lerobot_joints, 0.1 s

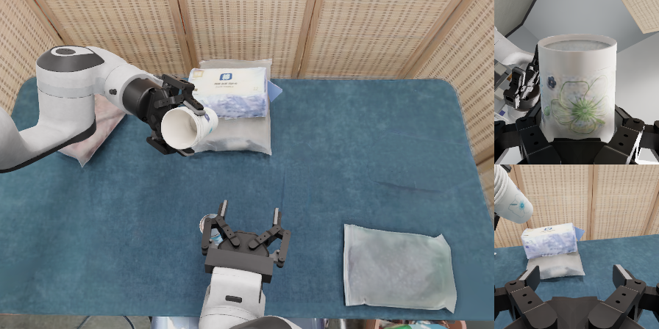R joints -1 -40 44 -164 -90 157 88, 388 -28 287, 92 -11 -38, -11 -99 2, 85. L joints 29 41 -28 -91 -59 59 -54, 505 80 358, -59 -78 22, 66 -30 69, 70. Camera 245 -20 862, 37 0 -93, 5 -100 1
{"right_j1.pos": -0.8, "right_j2.pos": -40.5, "right_j3.pos": 43.9, "right_j4.pos": -163.5, "right_j5.pos": -90.4, "right_j6.pos": 157.3, "right_j7.pos": 88.3, "right_grip.pos": 100, "left_j1.pos": 28.5, "left_j2.pos": 41.5, "left_j3.pos": -28.1, "left_j4.pos": -91.2, "left_j5.pos": -59.1, "left_j6.pos": 58.8, "left_j7.pos": -54.0, "left_grip.pos": 82}

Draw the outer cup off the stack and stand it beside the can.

{"right_j1.pos": 0.5, "right_j2.pos": -42.0, "right_j3.pos": 46.5, "right_j4.pos": -163.5, "right_j5.pos": -102.9, "right_j6.pos": 157.6, "right_j7.pos": 101.0, "right_grip.pos": 100, "left_j1.pos": 26.4, "left_j2.pos": 45.2, "left_j3.pos": -27.8, "left_j4.pos": -86.3, "left_j5.pos": -56.3, "left_j6.pos": 54.6, "left_j7.pos": -61.6, "left_grip.pos": 82}
